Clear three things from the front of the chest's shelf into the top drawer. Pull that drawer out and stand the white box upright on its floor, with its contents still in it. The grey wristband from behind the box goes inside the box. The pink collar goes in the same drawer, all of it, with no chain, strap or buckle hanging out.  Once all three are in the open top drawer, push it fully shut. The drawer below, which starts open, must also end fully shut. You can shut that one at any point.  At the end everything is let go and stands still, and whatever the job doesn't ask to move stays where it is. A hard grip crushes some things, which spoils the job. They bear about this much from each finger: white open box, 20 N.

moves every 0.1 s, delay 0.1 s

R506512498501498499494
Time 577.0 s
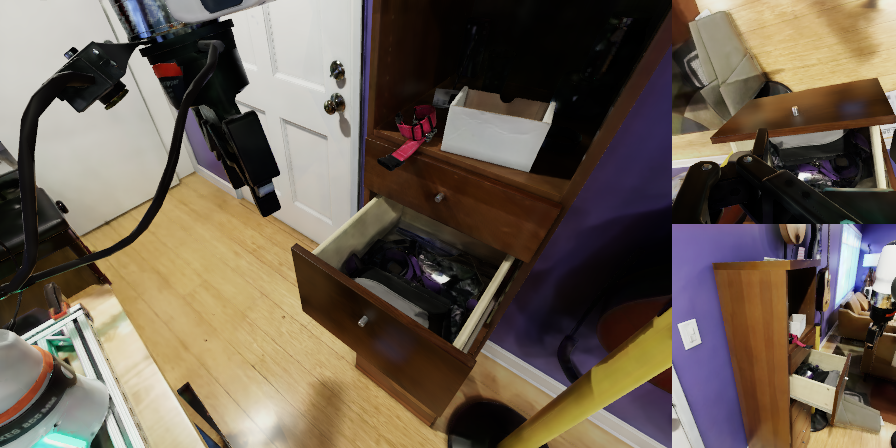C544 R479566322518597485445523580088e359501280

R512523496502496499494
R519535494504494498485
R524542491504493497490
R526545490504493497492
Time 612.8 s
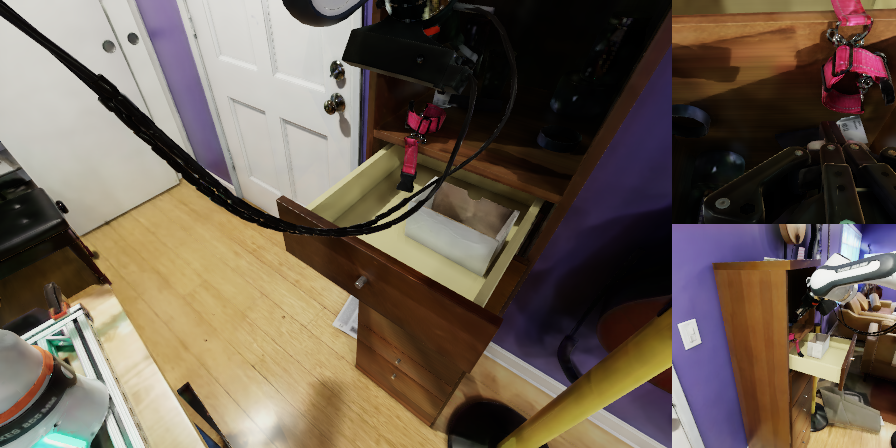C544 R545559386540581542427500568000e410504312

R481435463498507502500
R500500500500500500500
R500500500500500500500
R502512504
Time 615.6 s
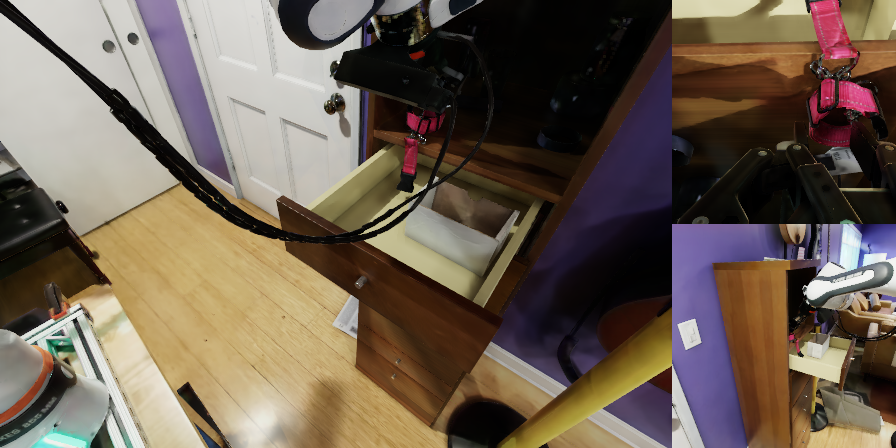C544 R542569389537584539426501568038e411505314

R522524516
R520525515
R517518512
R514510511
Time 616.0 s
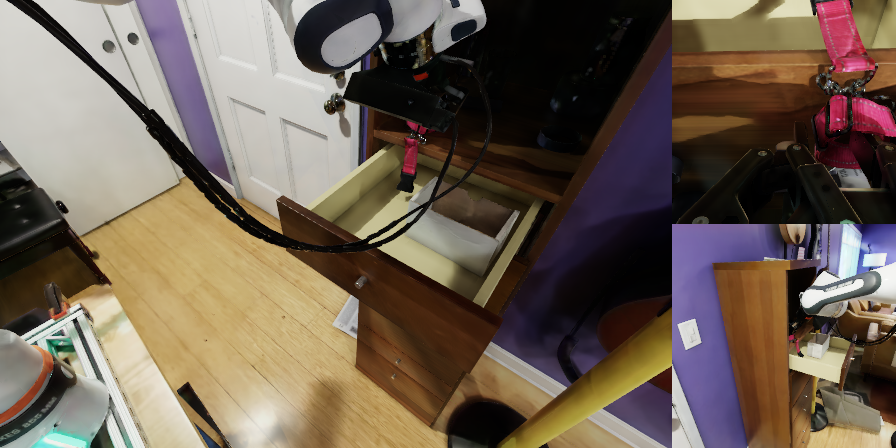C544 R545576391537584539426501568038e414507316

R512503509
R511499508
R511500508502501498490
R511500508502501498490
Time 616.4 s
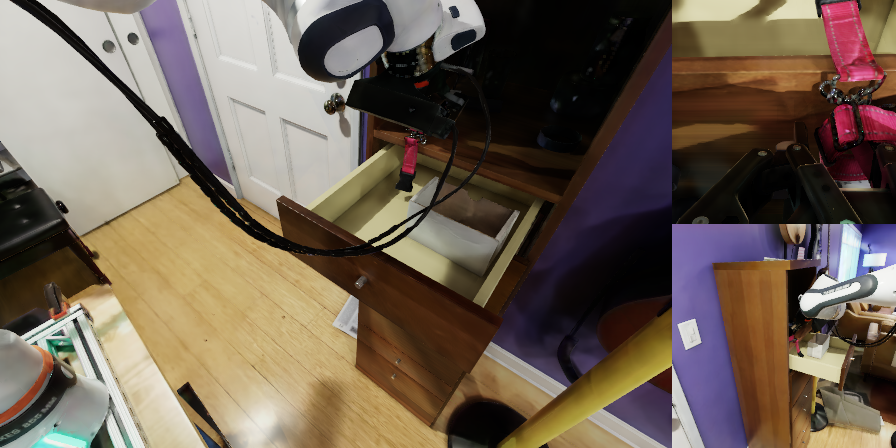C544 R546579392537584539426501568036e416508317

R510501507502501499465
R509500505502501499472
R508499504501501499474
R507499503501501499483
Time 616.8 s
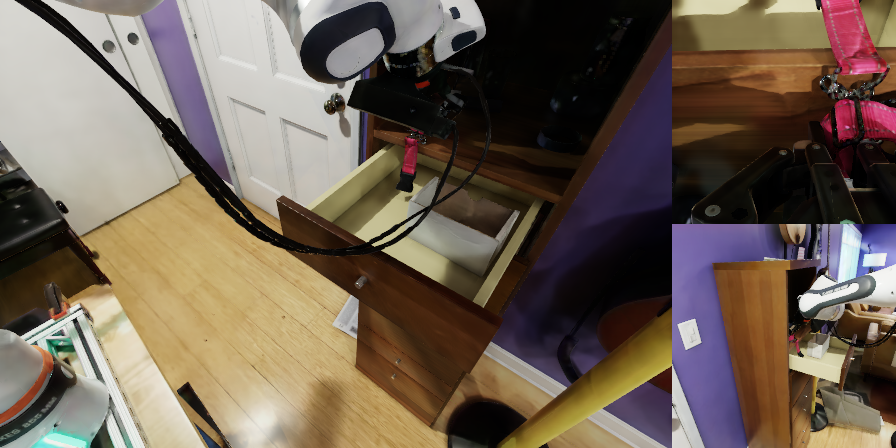C544 R547579393538584540427501568016e416508318

R505500502501500500486
R504500501500500500487
R502500500500500500487
hold
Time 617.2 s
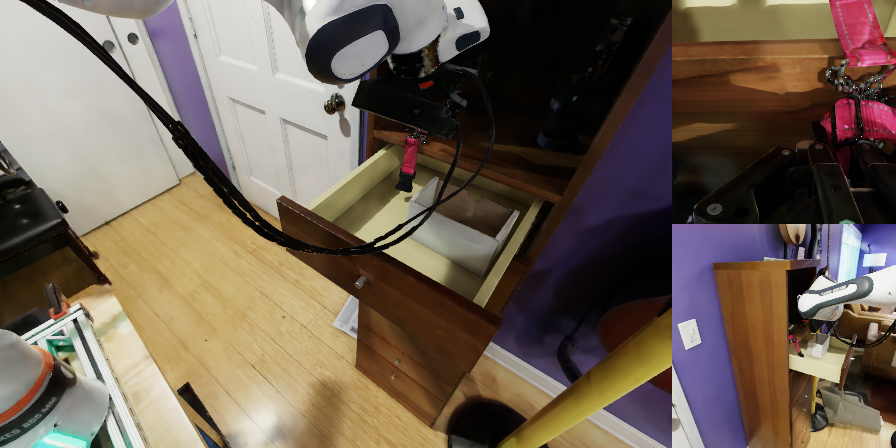C544 R549579394539583540427501568013e418509318

hold
R498499499
R498499499
R496488496
R493477493
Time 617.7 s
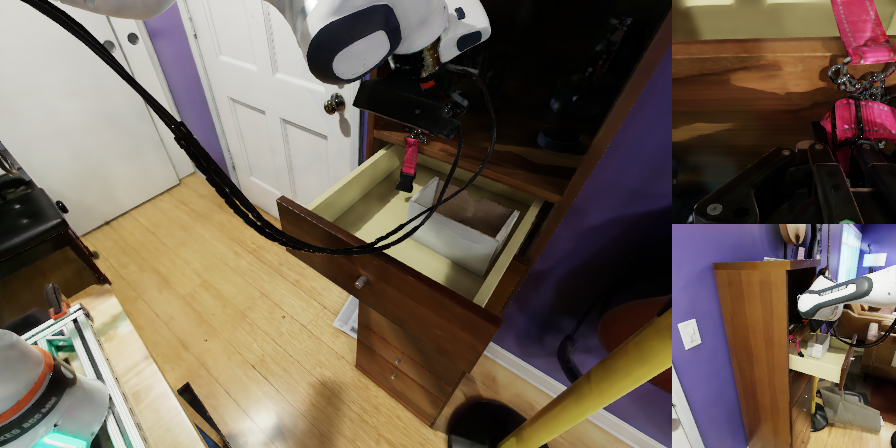C544 R549579394539583540427501568013e418509318

R490462487
R486451481500501501490
R483441474500502501490
R482436468500503501490
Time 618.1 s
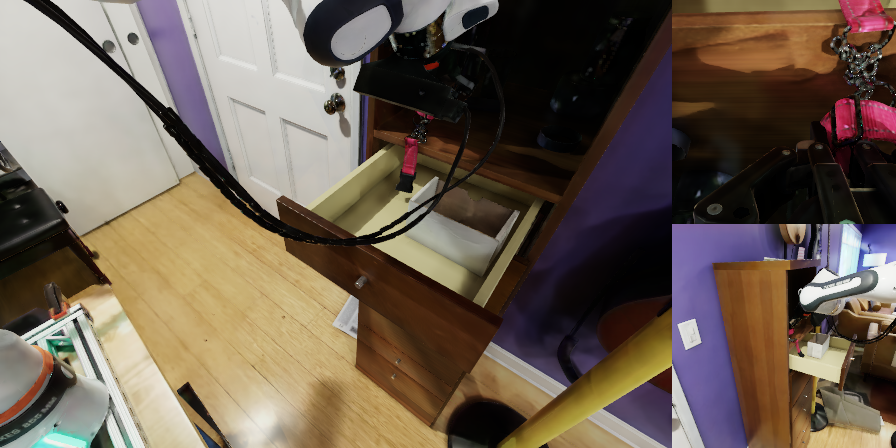C544 R549570393540581542427502568013e416508316

R480435464500504501490
R478436461500505501490
R475438459499505502490
R473440458498506504490
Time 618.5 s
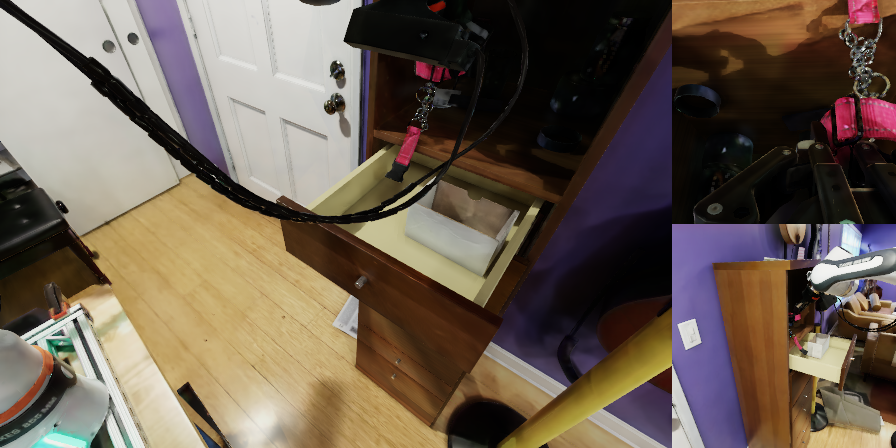C544 R547553385543580542428502569013e410504311

R475446465498505504490
R479452472498504504490
R484461480498503503490
R488467486498503503490
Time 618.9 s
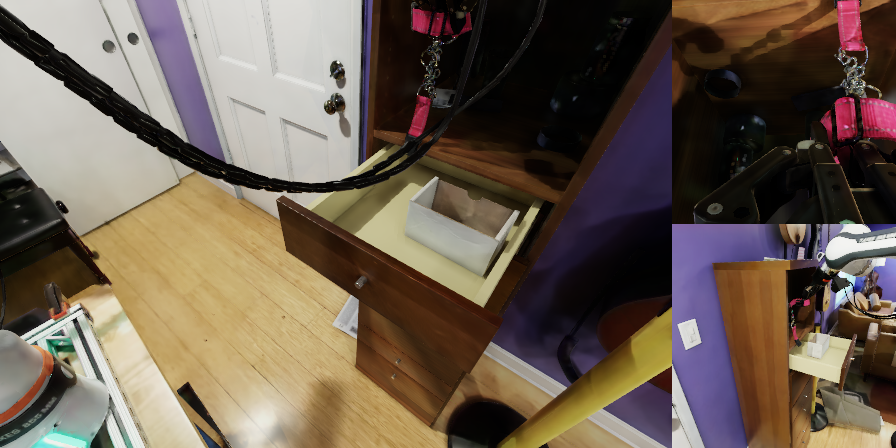C544 R542533376544580541430502572013e402501307

R492480490498503503490
R494490492498502503490
R495498492498502503490
R496501492498502503490
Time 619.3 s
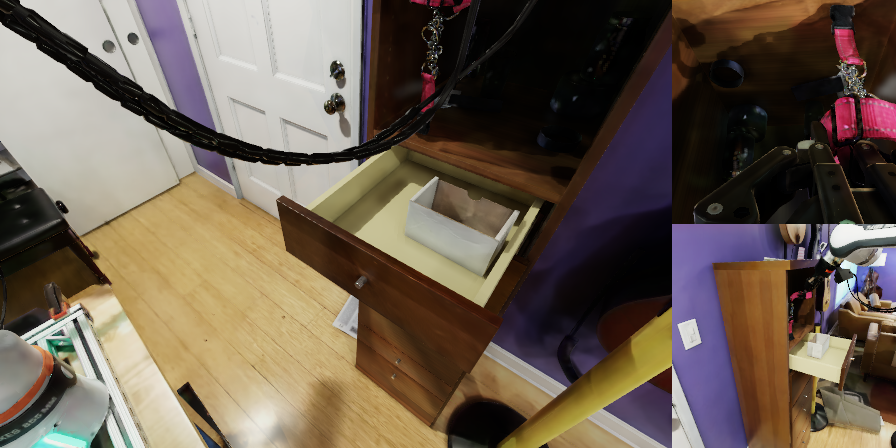C544 R540526375544580540430502572013e402500306

R497502492498502503490
R497501492498503503490
R497500494499502502490
R498499497
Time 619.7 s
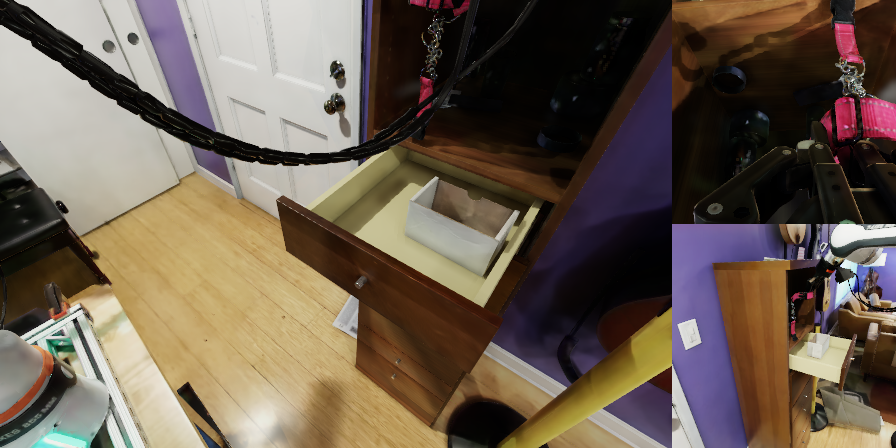C544 R540527373543582539431502573013e402500306

R498499500
R498500501
R498500502
hold
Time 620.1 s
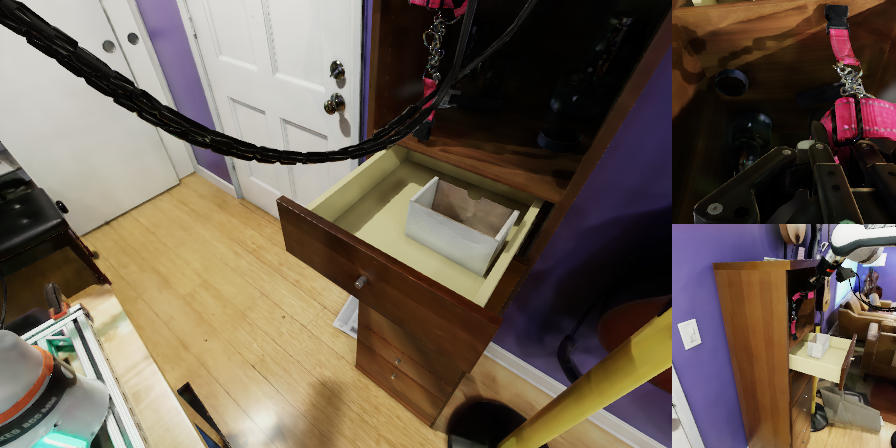C544 R539527372543582538432501573013e402500306

hold
hold
hold
hold
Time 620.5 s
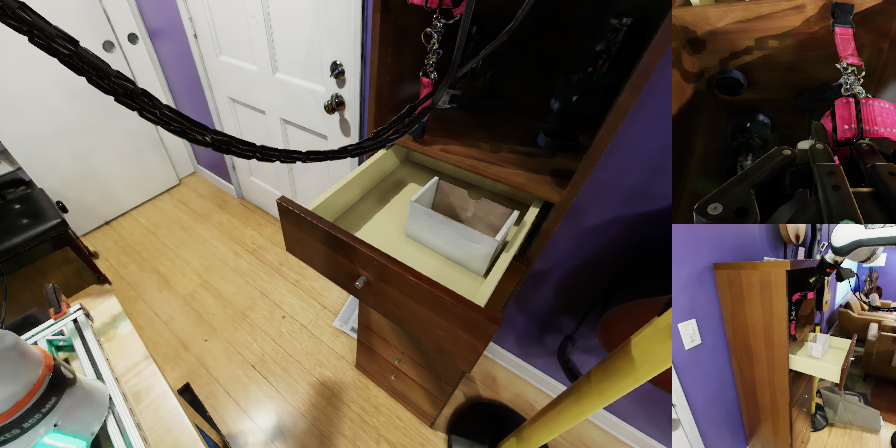C544 R539527373542582538432501573013e402500306

hold
hold
hold
hold
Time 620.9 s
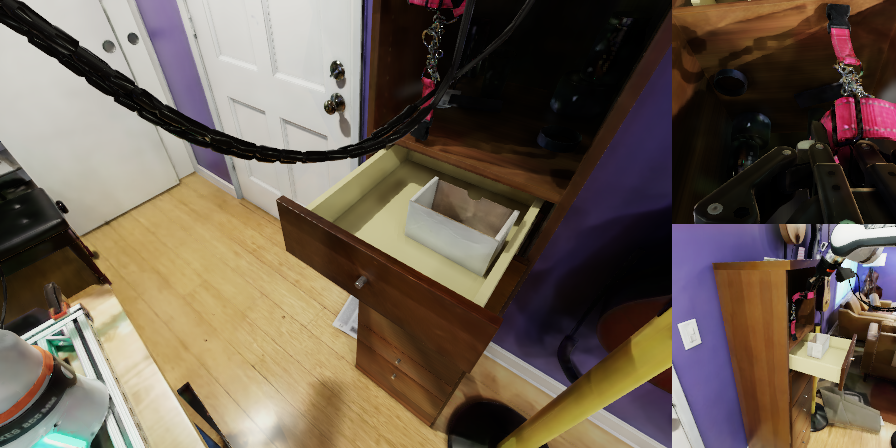C544 R539527373542582538432501573013e402500306

hold
hold
hold
hold
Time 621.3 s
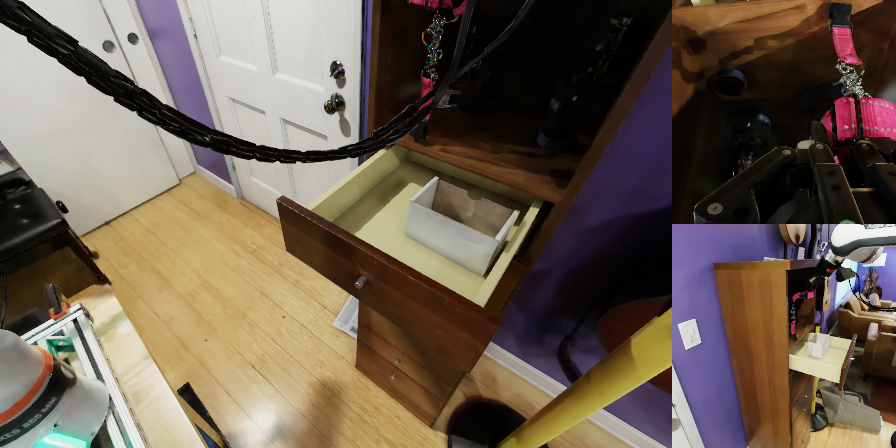C544 R539526373543582538432501573013e401500306

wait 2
R494510493499500502490
R488520487498500503490
R482530479496500505490
R478536474496500505490
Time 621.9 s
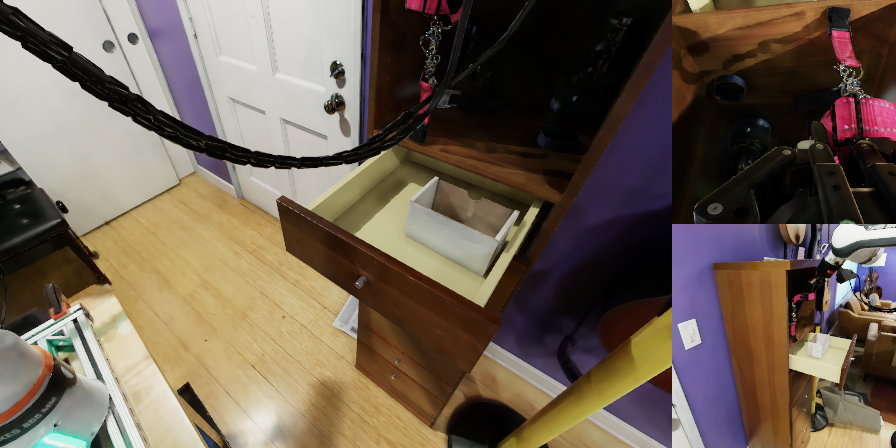C544 R538529371541583537432501573013e400500305

R478533475496500504490
R477534474496500504490
R476535474495499504490
R479531476496499503490
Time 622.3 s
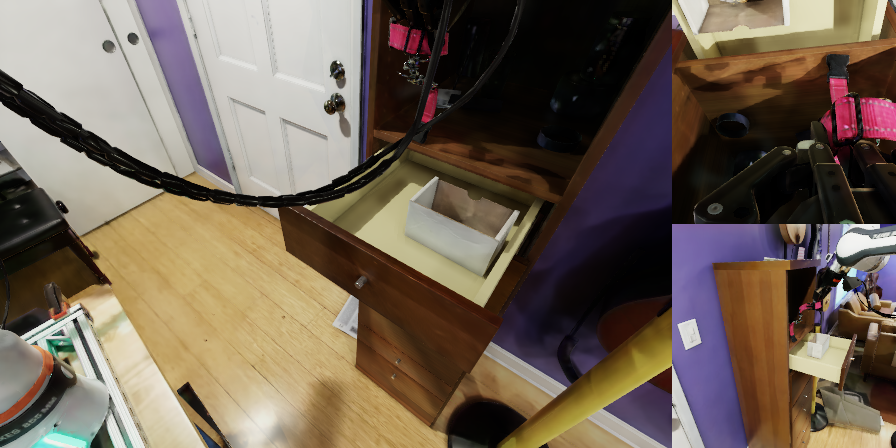C544 R532539365536587533433500574013e396499302

R480534476496499503490
R481536475496499503490
R484534477496499502490
R487537478496499502490
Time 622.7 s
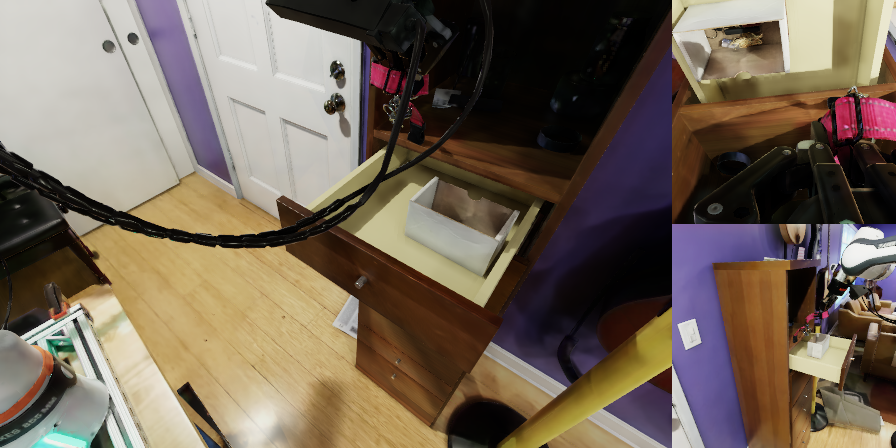C544 R526549358531590529433499575013e392498300

R489539480496499501490
R491538482496498501490
R493540483496498501490
R495542484496498501490
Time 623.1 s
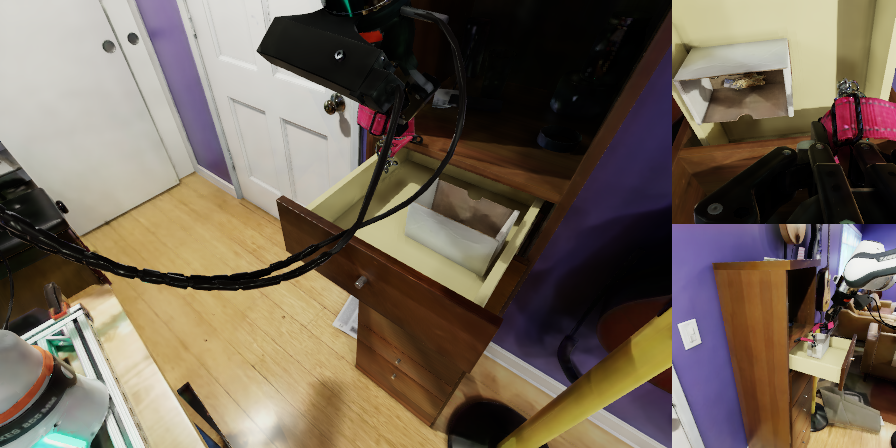C544 R522561353527593526434499575013e390497299

R497541485497499501490
R498543485497499501490
R499544485496499501490
R501543486496498501490
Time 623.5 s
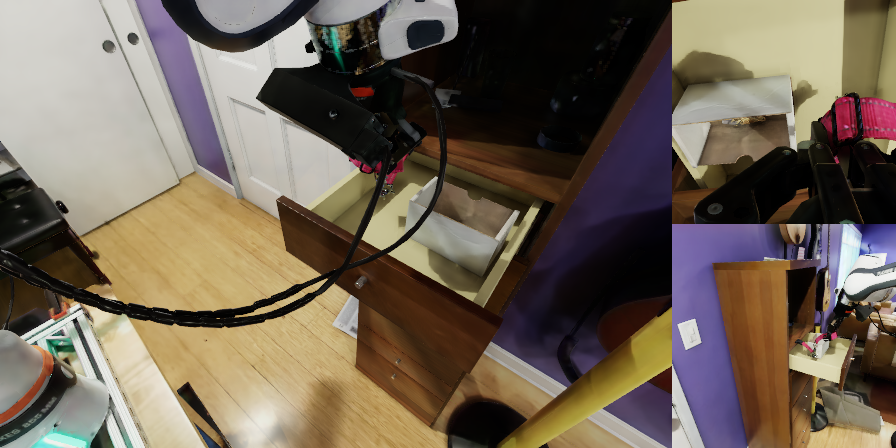C544 R519573349523595522434498575013e390497299

R504545487496498501490
R506547488497498501490
R507542489497499500490
R509540491
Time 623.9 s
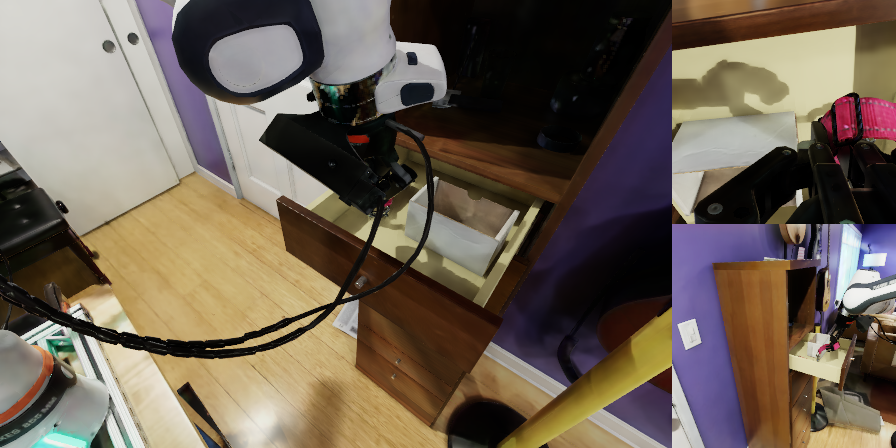C544 R517586346519596519433498575013e392498299

R510535494
R511530496
R510525496
R510521497
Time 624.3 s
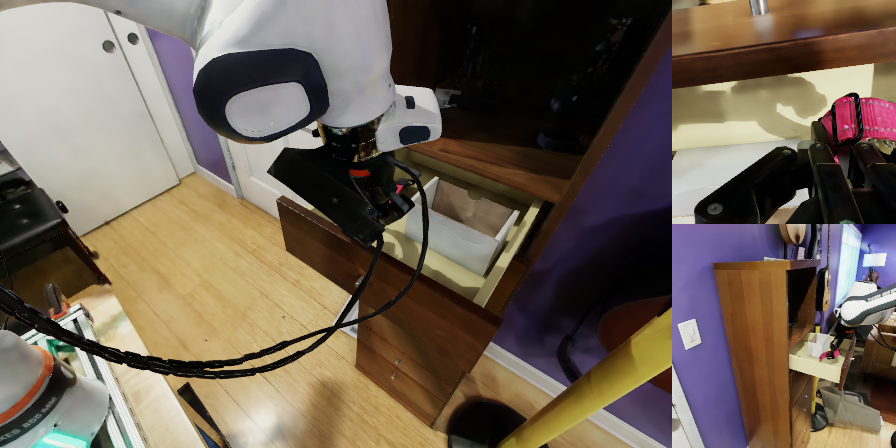C544 R517595344519597517434499575013e395498301

R510518498
R509515499
R509514499
R509514499
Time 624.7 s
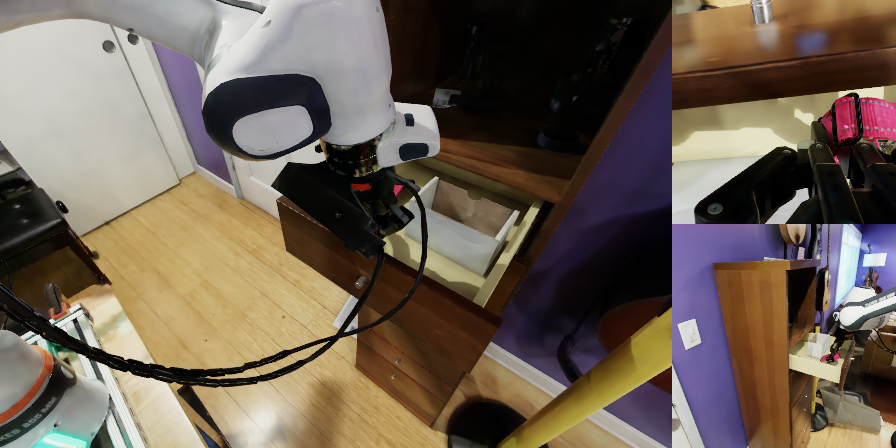C544 R518600344519597516433500575013e397499302

R509514499
R509514499
R509511500
R509508500
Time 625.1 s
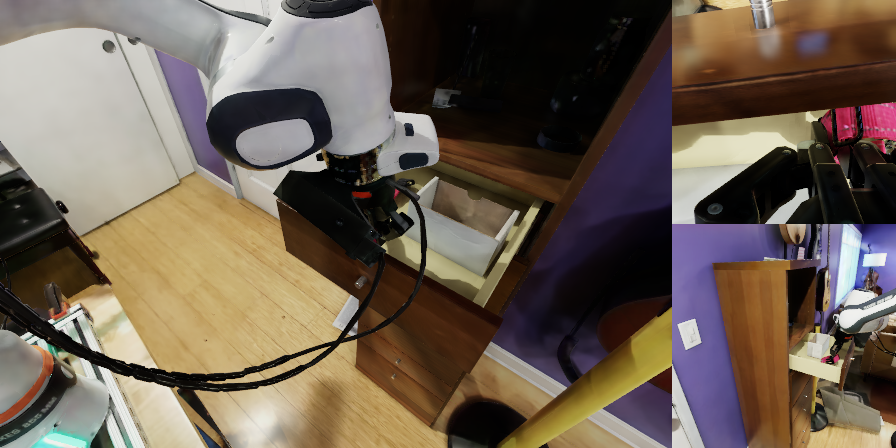C544 R518603344519597516433500574013e398499302

R508506500
R508504500
R508504500
R507504499
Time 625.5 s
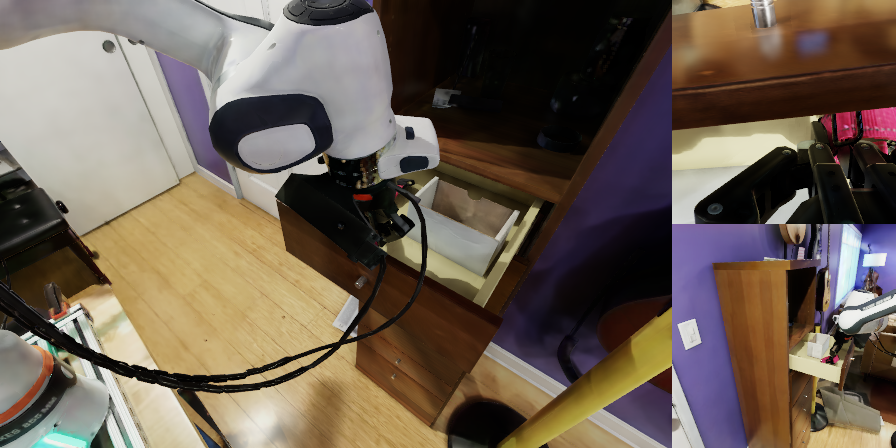C544 R519604344519597517433500574013e399499302

R505503499
R503502499
hold
hold
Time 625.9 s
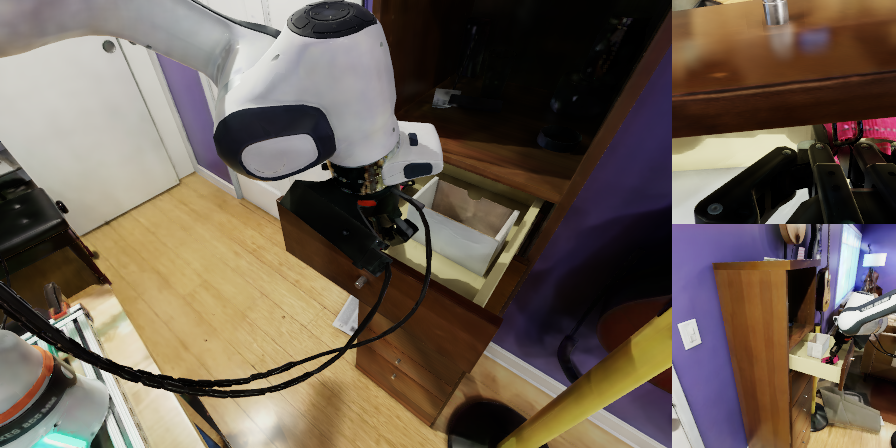C544 R520605343520596518433500574013e400499303

R500498501
R500498501
R500498501
R500498501
R500498501
R500498501
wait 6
R499500500500500501518
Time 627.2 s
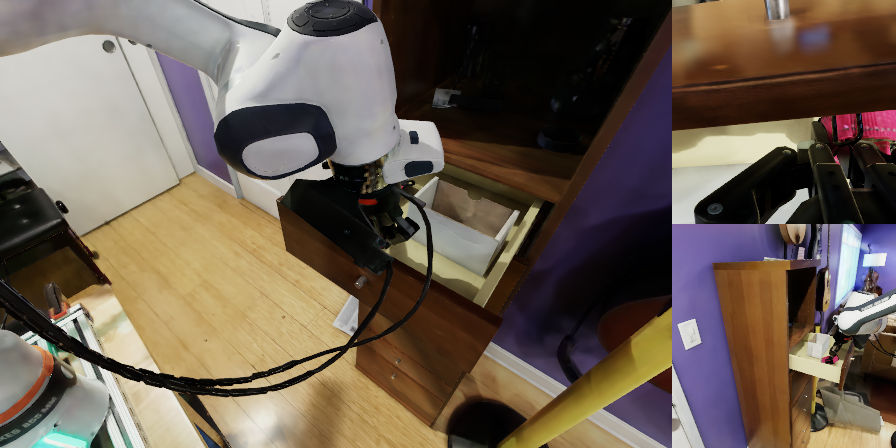C544 R520604344520596518433501574013e400499303

R499500500500500501518
R499500500500500501518
R499500500500500501509
hold
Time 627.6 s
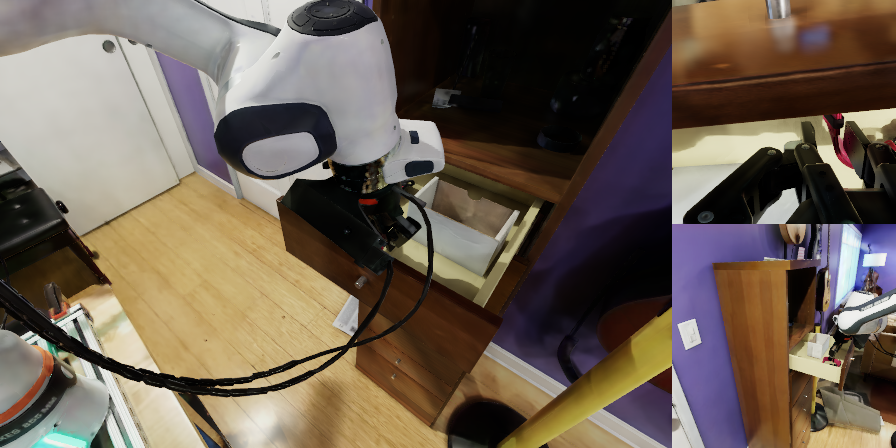C544 R521604343521596518433501574029e400499303

hold
hold
hold
hold
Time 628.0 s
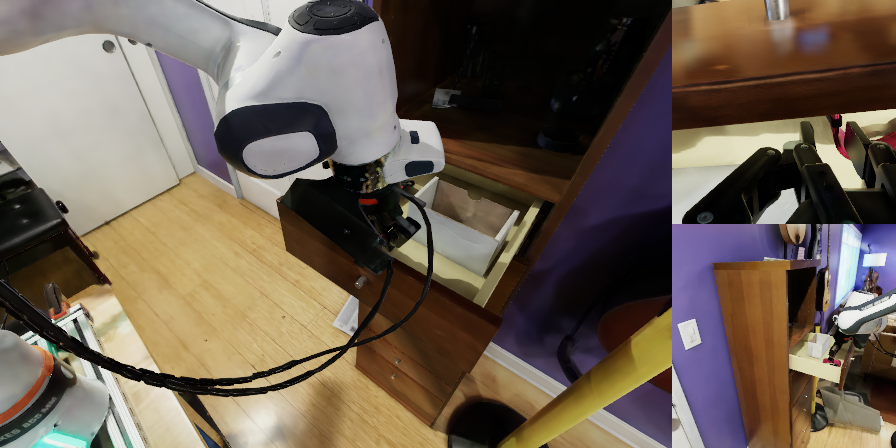C544 R520604343520596518433500574029e400499303

hold
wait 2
R500488500
R500474500
R502453500501501499500
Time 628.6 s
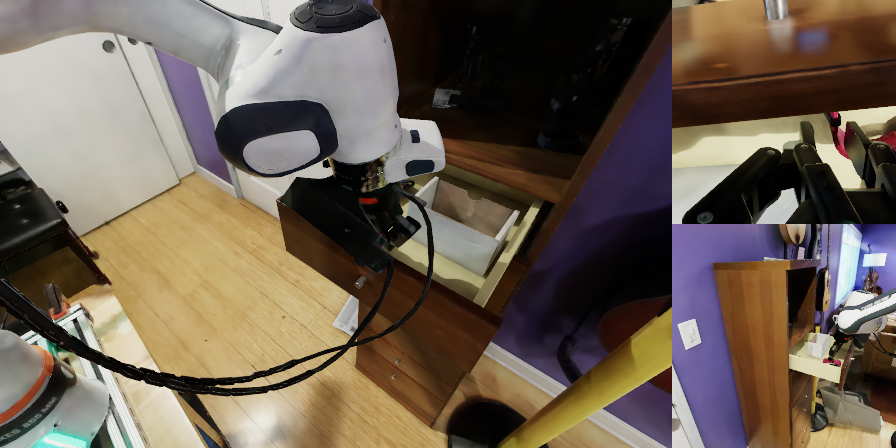C544 R520603344519596518432500574029e399499303

R502437500501503497500
R507426501503507494500
R512423502505510492500
R520439507505510491500
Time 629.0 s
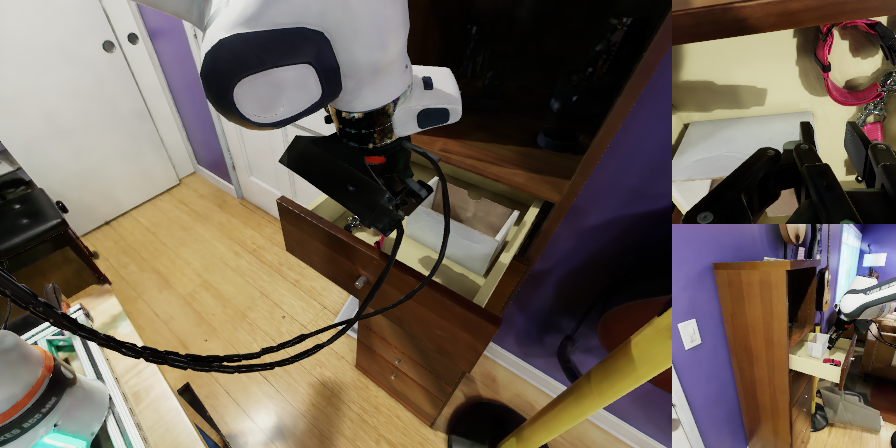C544 R523586345523595521434499575029e396498301

R527457512505508492500
R533472516504507492500
R528486514503505494500
R535492518503505494507
